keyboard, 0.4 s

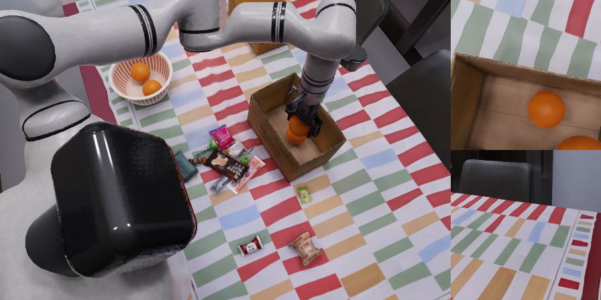R 308 679 -205, 55 57 61, 73 2 -68, 62. L 188 660 348, 9 100 1, 65 -5 -76, 59. Camera 829, 0 92 39, 100 0 0

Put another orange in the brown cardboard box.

L> d4 f46 s9 q1 x41
